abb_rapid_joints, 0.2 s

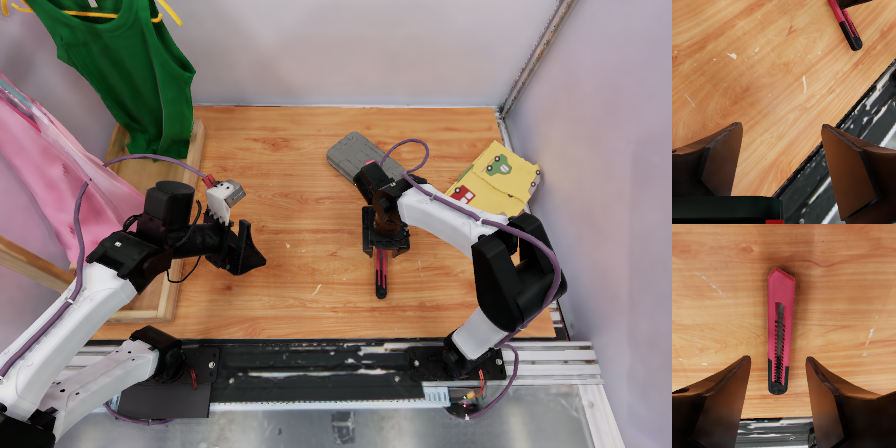R joints 31 95 62 -48 7 31, 244 -156 51, 17 -3 -98, -1 -100 3, 49. L joints -24 54 42 -33 27 -6, 197 127 162, 39 -68 -63, -59 -71 40, 70. Camera -101 -30 844, 47 -2 -88, -1 -100 2
T_ROB_R: MoveAbsJ [31.1,95.4,61.9,-48.5,6.8,30.9], vmax, fine, tool0;
T_ROB_R: g_MoveTo 49.4;
T_ROB_L: MoveAbsJ [-24.1,53.9,42.2,-32.7,27.4,-5.5], vmax, fine, tool0;
T_ROB_L: g_MoveTo 69.8;

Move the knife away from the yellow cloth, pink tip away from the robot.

T_ROB_R: MoveAbsJ [32.4,91.7,60.9,-50.6,7.7,34.1], vmax, fine, tool0;
T_ROB_R: g_MoveTo 48.0;
T_ROB_L: g_MoveTo 69.5;
